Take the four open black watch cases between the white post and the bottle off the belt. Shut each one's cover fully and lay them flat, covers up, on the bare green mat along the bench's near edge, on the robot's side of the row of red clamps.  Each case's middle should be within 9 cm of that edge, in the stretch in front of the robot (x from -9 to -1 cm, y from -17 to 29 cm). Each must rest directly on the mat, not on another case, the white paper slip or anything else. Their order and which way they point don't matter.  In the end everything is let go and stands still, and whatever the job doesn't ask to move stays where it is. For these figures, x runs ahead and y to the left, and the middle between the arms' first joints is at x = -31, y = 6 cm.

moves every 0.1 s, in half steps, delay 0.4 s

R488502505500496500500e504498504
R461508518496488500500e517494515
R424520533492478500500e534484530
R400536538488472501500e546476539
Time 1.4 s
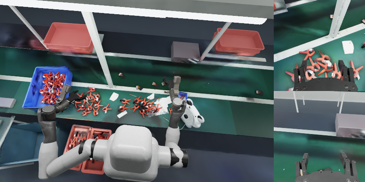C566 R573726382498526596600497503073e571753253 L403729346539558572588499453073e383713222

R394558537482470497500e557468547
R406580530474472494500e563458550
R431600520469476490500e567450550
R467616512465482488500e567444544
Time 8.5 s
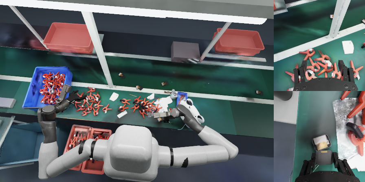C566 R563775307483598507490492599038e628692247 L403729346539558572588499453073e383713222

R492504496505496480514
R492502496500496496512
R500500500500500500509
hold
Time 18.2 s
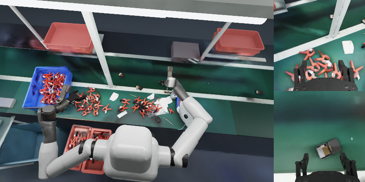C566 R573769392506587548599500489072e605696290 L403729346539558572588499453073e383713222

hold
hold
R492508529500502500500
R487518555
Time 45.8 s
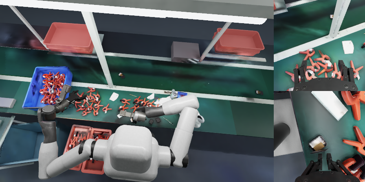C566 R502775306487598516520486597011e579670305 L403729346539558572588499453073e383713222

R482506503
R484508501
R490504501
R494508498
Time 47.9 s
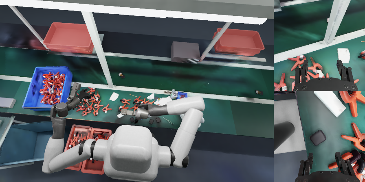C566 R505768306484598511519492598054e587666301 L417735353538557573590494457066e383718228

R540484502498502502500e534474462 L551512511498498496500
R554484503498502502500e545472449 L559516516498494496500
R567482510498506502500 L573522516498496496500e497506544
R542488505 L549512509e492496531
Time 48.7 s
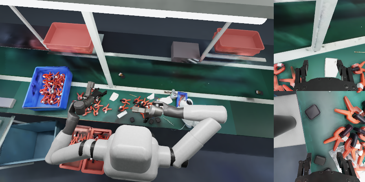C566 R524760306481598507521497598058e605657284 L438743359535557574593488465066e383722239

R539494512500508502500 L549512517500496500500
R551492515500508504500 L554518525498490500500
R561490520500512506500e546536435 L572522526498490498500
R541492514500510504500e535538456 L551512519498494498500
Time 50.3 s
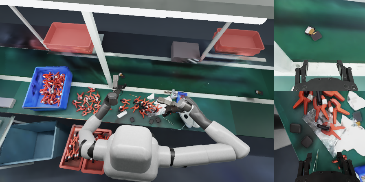C566 R562753317473595513542500591058e627672248 L474759383512562577599490492066e416746275

L493512545498488502500
L485512557498484504500
L484514559498484506500
L487510549498488506500
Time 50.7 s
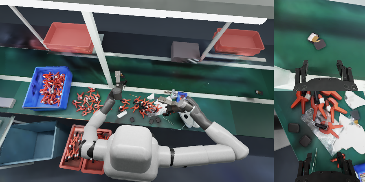C566 R563753317473595513543500590058e628675246 L473763394503563577600493502066e424745283

L494510538498492504500
L500508532500492502500e533492518
L502510526500492502500e531494514
L501510520498494500500
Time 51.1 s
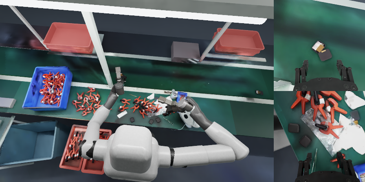C566 R563753317473595513543500590058e628675246 L470765405493564576599496513066e431743290

L497504518500496502500
L501502514
L503504510500498502500
L501504510500496502500
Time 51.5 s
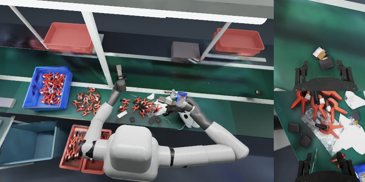C566 R563753317473595513543500590058e628675246 L469768411487564575598498518066e436741294

L501504512
L501504512500496500500
L500502508
L502498504
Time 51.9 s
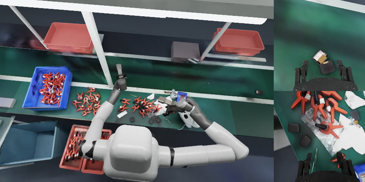C566 R563753317473595513543500590058e628675246 L469769413485564575598500520066e438739296

L500498502
hold
hold
hold
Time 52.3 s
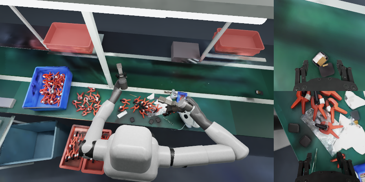C566 R563753317473595513543500590058e628675246 L469769415483564575597500522066e440738297

L508528502
L512556501500496502500
L510558497
L506546496
L499522490498500500494
L499510482498500500494
L501502488500500500464
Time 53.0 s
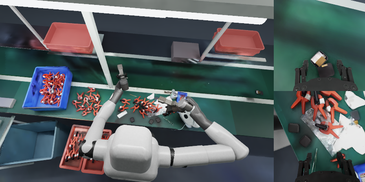C566 R563753317473595513543500590058e628675246 L470775416481564575597500524066e441738297

L498504494500500500467
L498502498500500500479
L498502500500500500490
L498502500500500500490
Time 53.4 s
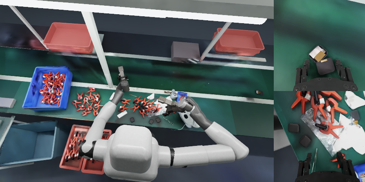C566 R563753317473595513543500590058e628675246 L471779414481564574597500524055e442739296

L498502500500500500490
L498488500
L498474498
L499446490
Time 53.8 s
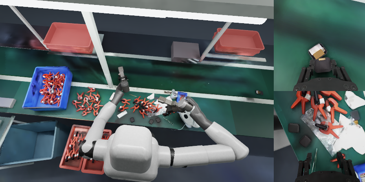C566 R563753317473595513543500590058e628675246 L471779414481564575597500524039e441740296

L499428482e486500501
L501452490e488498501
L500482500
hold
hold
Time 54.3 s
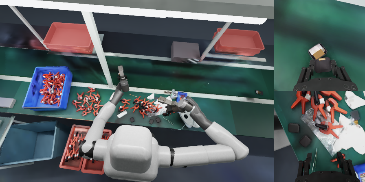C566 R563753317473595513543500590058e628675246 L470772412481564574597501524039e441740295

L505492482496516502490
L508486463494532504490
L507482457496536506490
L509484457494536508490
L513482457494536508490
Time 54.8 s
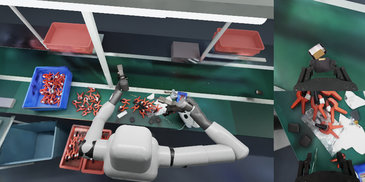C566 R563753317473595513543500590058e628675246 L471768410483565574598501522039e438740295

L512482459494536508490
L513482457494536508490
L513482457494534508490
L515480457495534510490
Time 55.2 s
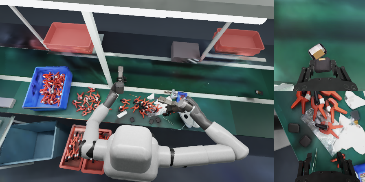C566 R563753317473595513543500590058e628675246 L473765402499567574600506496039e427740292

L515480457495536510490e431444514
L515478455495536510490e427434518
L507476457497534512490
L515480453495536512490
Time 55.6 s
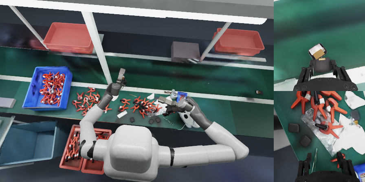C566 R563753317473595513543500590058e628675246 L476762393514571569595511470039e416736291

L515480451493534512490
L515480447493534512490e461432516
L517478445495534512490e461422518
L512480441493534514490
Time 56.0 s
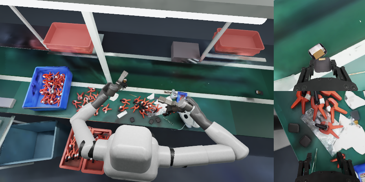C566 R563753317473595513543500590058e628675246 L480759383526576560583515446039e404725293

L516480437491534515490
L508486465496518508490
L506488462496516508490
L510492439491522511490e489434511
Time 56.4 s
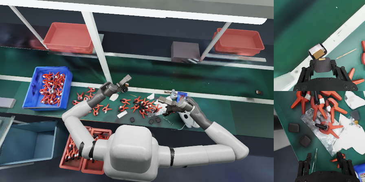C566 R563753317473595513543500590058e628675246 L484755370533582547565517426039e397713296

L509488447493520510490
L503490450494516508490
L504496436491516509490
L506498428489516511490e498440508
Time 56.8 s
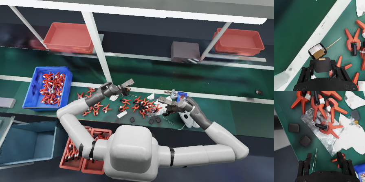C566 R563753317473595513543500590058e628675246 L486754359534587536550516415039e394702298

L502496460494510506490
L498500462496508506490
L496508440490506507490
L498510426486508507490
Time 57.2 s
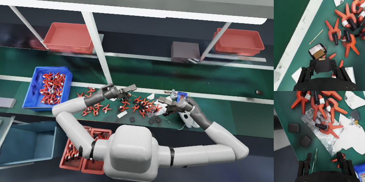C566 R563753317473595513543500590058e628675246 L488753346532591525538512408039e393692300

L495506458492504504490
L492510460492502502490
L489518445488500503490e491478491
L486522431486500503490e491476489
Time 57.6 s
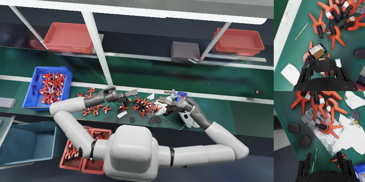C566 R563753317473595513543500590058e628675246 L488754335530594517533507406039e393686300

L490512461494500502490
L488518461492498500490
L485526449488494499490
L480534435484494499490e485490481
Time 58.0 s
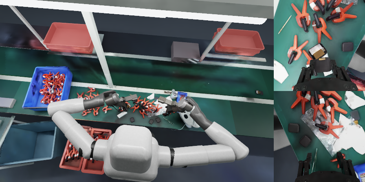C566 R563753317473595513543500590058e628675246 L486756324528596509532500405039e392683299

L480540439484492497490e483492479
L477544445484492497490
L484528465490494499490
L490526475492496498490
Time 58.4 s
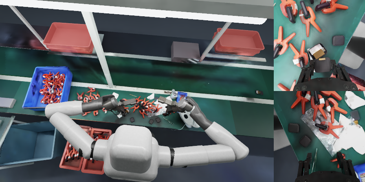C566 R563753317473595513543500590058e628675246 L484761314528596503534493406039e389683296

L491532481492496496490
L485536477481496511490e519492523
L481530481476498526490e548476557
L486522497480502529490
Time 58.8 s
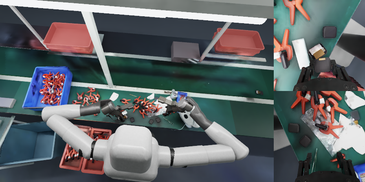C566 R563753317473595513543500590058e628675246 L480768305529596496538484409039e386683292

L492518502480500529490
L496514504478500529490
L498512506478502531490e602452566
L500508508489502519514e569460540
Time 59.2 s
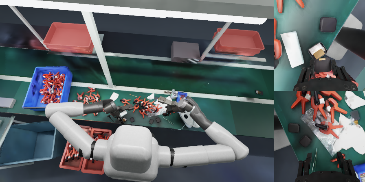C566 R563753317473595513543500590058e628675246 L477774300520596483542475413039e391681298

L497504512500502506512
L498502504500500500509
hold
hold
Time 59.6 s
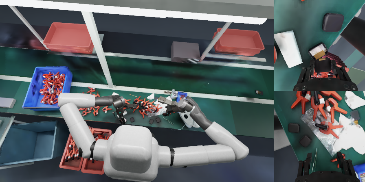C566 R563753317473595513543500590058e628675246 L477777300501594467548471417040e406676310

hold
hold
L483496491504498500500
L471494484508496500500
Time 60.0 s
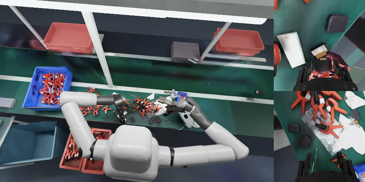C566 R563753317473595513543500590058e628675246 L476777301499594467548471417050e408674311

L469492482506496500500
L475494485504498498500e483466481
L479496489e489466485
L482496495504500502500
L496498494510496499460
L504500492516492497460
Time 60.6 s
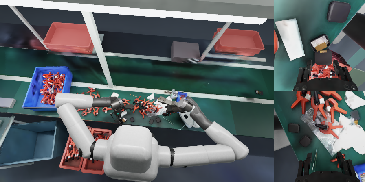C566 R563753317473595513543500590058e628675246 L472776298501596471549474417050e404672308

L503500488514494497472
L503500488514494497491
L505500490514494497500
L505500488514494497500e479520489
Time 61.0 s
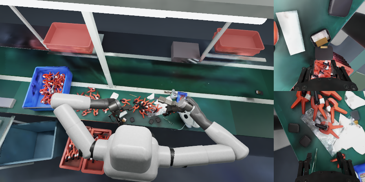C566 R563753317473595513543500590058e628675246 L470776297502597476551479417029e402668305

L503500490510496497500e477528491
L505500490
hold
hold
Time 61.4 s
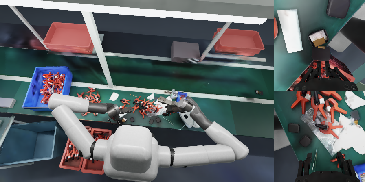C566 R563753317473595513543500590058e628675246 L470776296504599488554487417010e400667304

hold
L508500506
L517500511
L521492517
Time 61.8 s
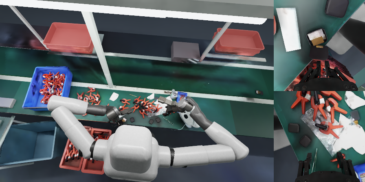C566 R563753317473595513543500590058e628675246 L471776294506599490555489417010e398670303

L523486519
L523488523e517500513
L521492521e517504513
L519500517
L517504513
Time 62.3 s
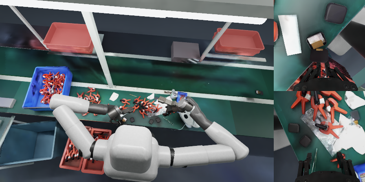C566 R563753317473595513543500590058e628675246 L474775297506599490556488418010e401669305

L515508509
L513510509
L517510511
L519508511
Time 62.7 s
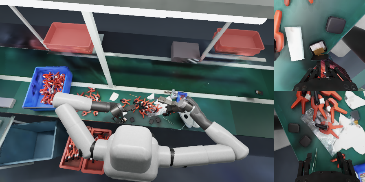C566 R563753317473595513543500590058e628675246 L478774301506599491555489417010e404669307

L514506505
L508508502
L508510502
L508510504
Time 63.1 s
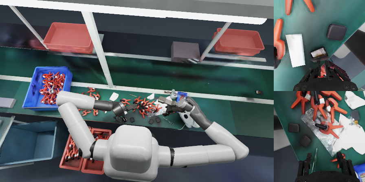C566 R563753317473595513543500590058e628675246 L481776303506599490555489417010e407670309

L506506502
L504506502
L502508502
L502512502
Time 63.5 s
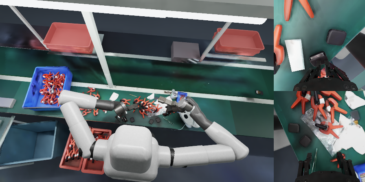C566 R563753317473595513543500590058e628675246 L483778303506599490555489417010e410671311

L502508500
hold
hold
hold
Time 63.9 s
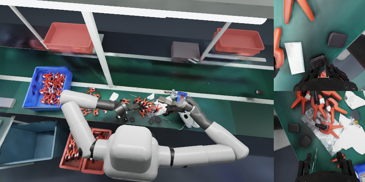C566 R563753317473595513543500590058e628675246 L483779304506599491555489417010e410672312

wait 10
L500484498
L500466498
L500440502500500500540
L502422504502500500540
L502416506504500500536
L498418506502502502517e625262408
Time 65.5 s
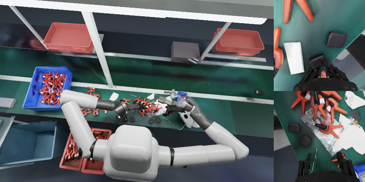C566 R563753317473595513543500590058e628675246 L483778303506599490556488418009e411670311

L481446521508500507507e589344422
L480476527510498507500e526446462
L490496507e492500498
Le488510505
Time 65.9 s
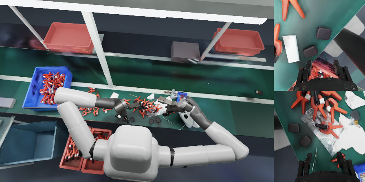C566 R563753317473595513543500590058e628675246 L486763301509599486555484418054e416652306

Le488510505
Le488510505
Le488510505
Le488510505
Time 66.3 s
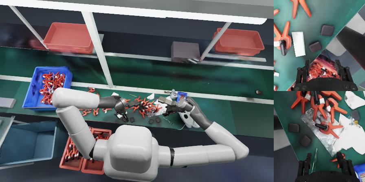C566 R563753317473595513543500590058e628675246 L484758304506599490555488417058e427634297

Le488510505
Le488510505
Le488510505
Le488510505
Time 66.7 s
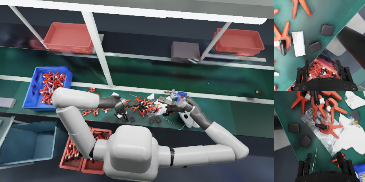C566 R563753317473595513543500590058e628675246 L484758304506599490555488417058e427634297

Le488510505
Le488510505
Le488510505
Le488510505
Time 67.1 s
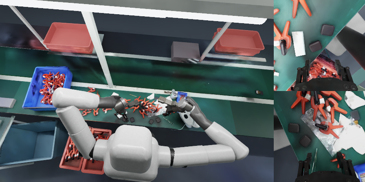C566 R563753317473595513543500590058e628675246 L484758304506599490555488417058e427634297

done
